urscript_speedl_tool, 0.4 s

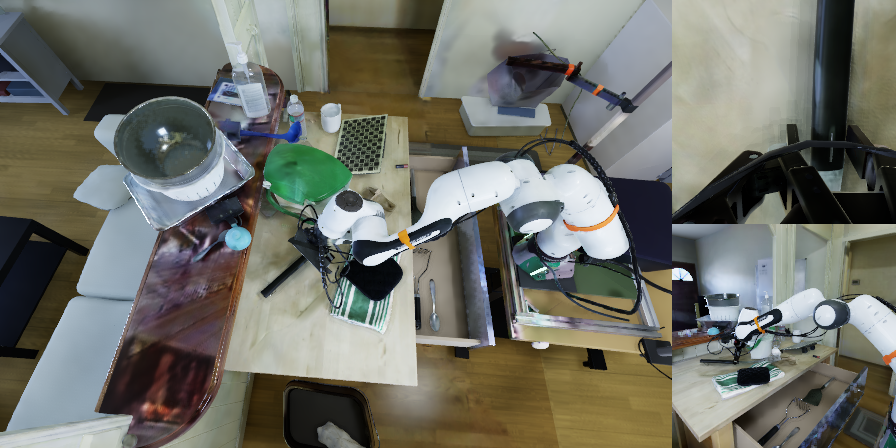R -93 991 380, -36 93 -7, -70 -22 68, 40. Camera 1014, 0 89 45, 100 0 0

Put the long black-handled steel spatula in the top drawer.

speedl(in_tool([0.001, 0.001, -0.001, -0.01, 0.00, -0.01]), a=5)
rq_move(139)
